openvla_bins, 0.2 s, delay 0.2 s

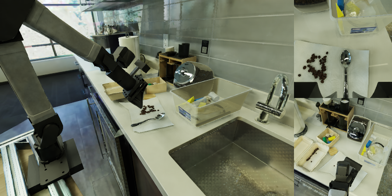R -35 29 655, 65 53 54, 37 41 -84, 29. Camera 418, -6 -89 -45

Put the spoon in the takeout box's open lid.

132 130 130 128 129 128 101
